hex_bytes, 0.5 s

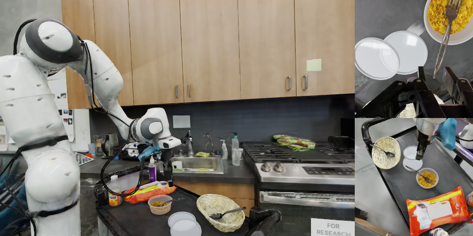R -42 317 766, 16 99 1, 1 -1 100, 32. Camera 467, 0 3 100, 100 4 0

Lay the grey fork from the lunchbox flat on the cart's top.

8038AF8E28327F7950A1E
